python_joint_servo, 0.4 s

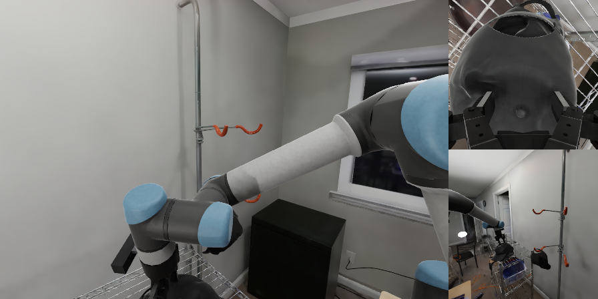R joints -145 -65 95 -120 -108 -2, 474 406 139, 19 -25 -95, 58 -75 31, 60. Camera 59 636 576, 70 -69 -18, -70 -71 1
arm.servo_j([-2.524, -1.140, 1.650, -2.090, -1.890, -0.038])
arm.gripper.move(0.060)

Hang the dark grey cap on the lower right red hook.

arm.servo_j([-2.529, -1.124, 1.660, -2.110, -1.891, -0.043])
